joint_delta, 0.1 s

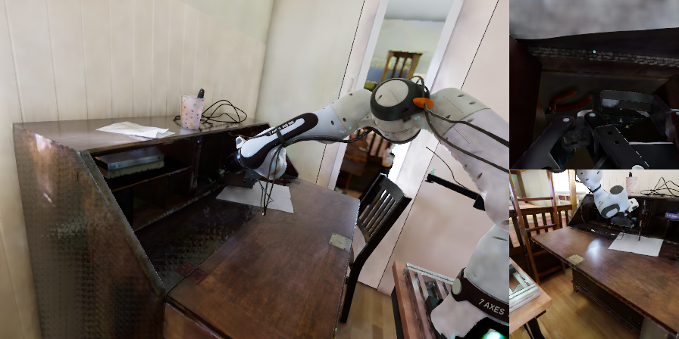R joints -42 58 33 -89 4 183 -42, 820 -217 46, 71 7 -70, -9 100 0, 50. Camera 353 587 434, 32 -89 -33, -91 -39 16

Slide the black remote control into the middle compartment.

R551557475606495481505460
